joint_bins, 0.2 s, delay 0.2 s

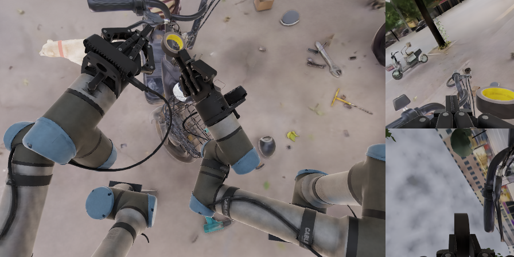R joints -12 -95 -115 57 55 95, 389 77 1077, 73 59 35, 1 50 -87, 18. L joints -93 -57 -115 -20 76 32, 414 155 1127, 93 -32 -17, -36 -80 -48, 1. Camera 89 -11 1489, 29 9 -95, 12 -99 -6

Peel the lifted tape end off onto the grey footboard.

128 128 128 128 128 128 0 131 129 128 127 126 128 0
